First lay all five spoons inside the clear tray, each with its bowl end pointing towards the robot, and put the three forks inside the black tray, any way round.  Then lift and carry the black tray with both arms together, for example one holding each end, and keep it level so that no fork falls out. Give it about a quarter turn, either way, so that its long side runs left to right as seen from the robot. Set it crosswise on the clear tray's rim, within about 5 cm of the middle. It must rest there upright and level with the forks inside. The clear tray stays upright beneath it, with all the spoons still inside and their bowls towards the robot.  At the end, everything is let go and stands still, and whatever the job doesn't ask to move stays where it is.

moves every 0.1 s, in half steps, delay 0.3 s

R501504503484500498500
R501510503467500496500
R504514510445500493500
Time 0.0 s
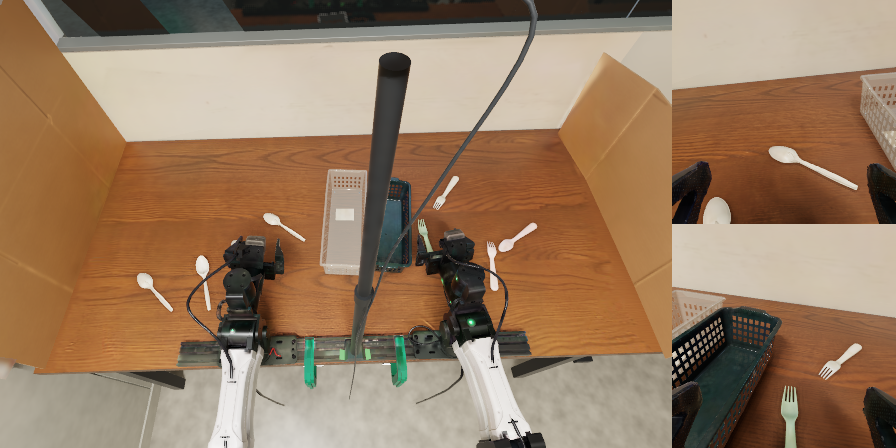C559 R568707370484514598598494517093 L452703361501516599600510497092

R507496520440502493500
R505502530432500492500
R504514534430500492500
R504518538431498490500
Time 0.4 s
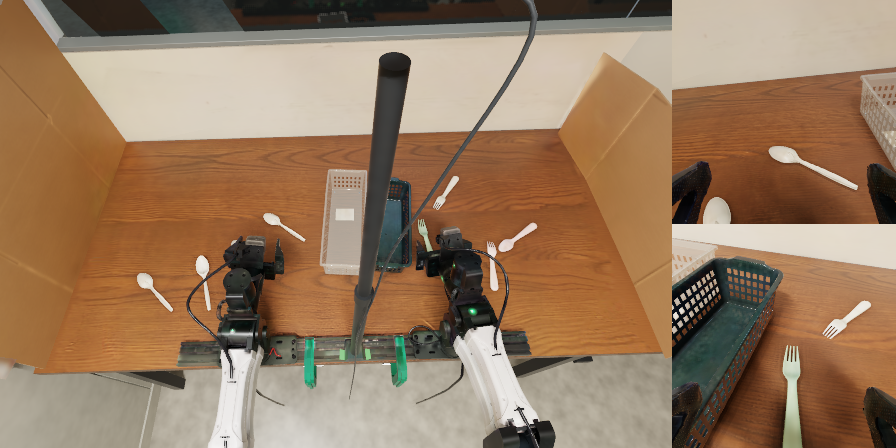C559 R569716370487547587598495517093 L452703361501516599600510497092

R506518543433500490500
R507518548433500490500
R508520550433500490500
R510510551442500490500
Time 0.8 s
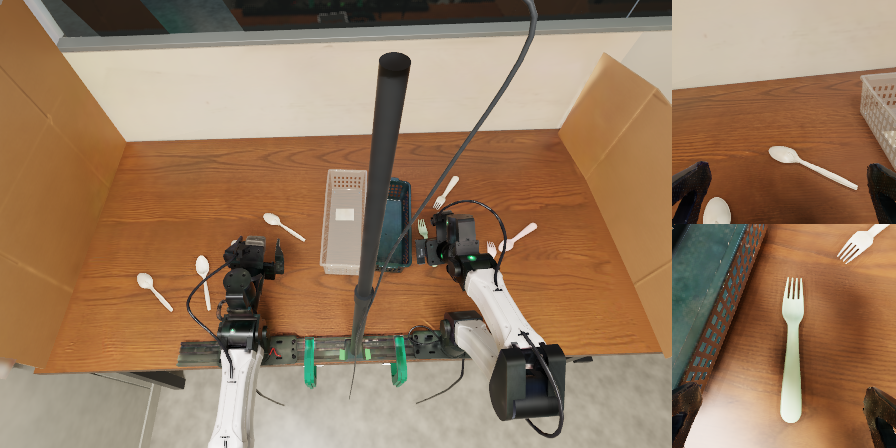C559 R570726371492585551598498518093 L452703361501516599600510497092

R510508551448502490500
R508498546464502492500
R509494542477502493500
R509488532493502495500
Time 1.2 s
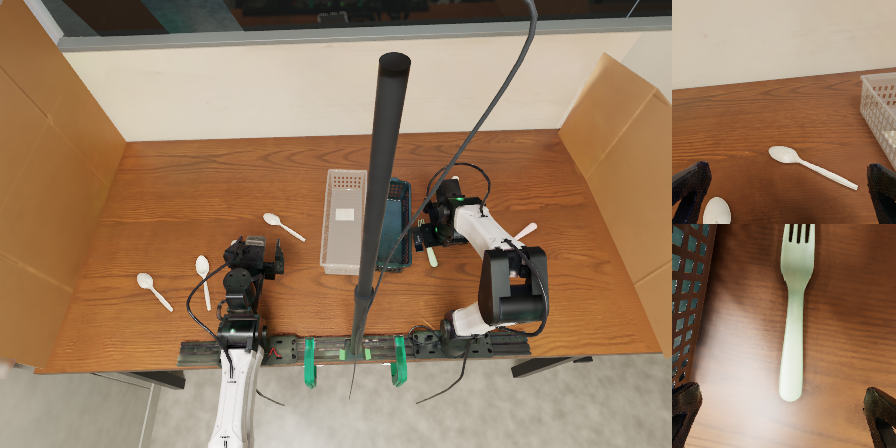C559 R571732373496600508598502518093 L452703361501516599600510497092

R509488527
R506488522
R506488522
R507488520
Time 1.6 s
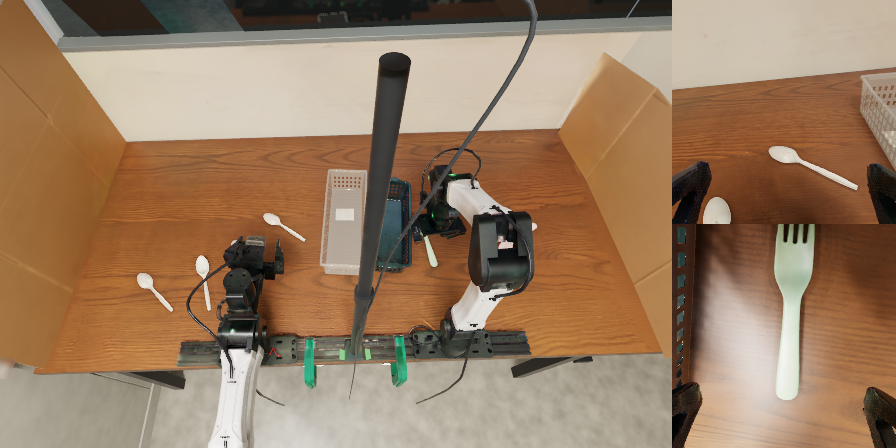C559 R571732376499600497598502518093 L452703361501516599600510497092

R507490520
R505492515
R503496510
R500500504
R502500501
